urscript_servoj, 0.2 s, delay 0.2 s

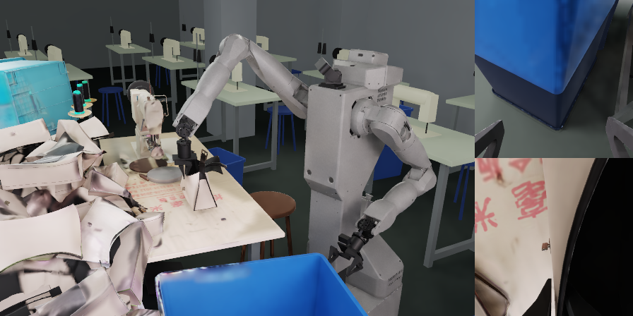R joints 40 -154 -3 95 91 26 -39, 596 -361 153, 1 1 -100, -85 52 0, 9. L joints -48 5 2 -124 6 19 -1, 310 251 -133, 84 0 -54, 0 -100 0, 89. Torso joints -447. Base. Head -46 48. Camera 1607 1102 879, -63 -70 -34, -74 67 0
servoj([0.7045, -2.6872, -0.0548, 1.6513, 1.5924, 0.4571, -0.6879]) # right
rq_move(230) # right
servoj([-0.8393, 0.0932, 0.0436, -2.1688, 0.1024, 0.3332, -0.0143]) # left
rq_move(2) # left
set_torso([-0.447])
set_base([0.000, 0.000, 0.0000])
set_head([-0.7973, 0.8290])

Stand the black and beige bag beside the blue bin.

servoj([0.7770, -2.7411, -0.1200, 1.5669, 1.5350, 0.5083, -0.7039]) # right
rq_move(255) # right
set_base([0.000, 0.000, 0.0004])
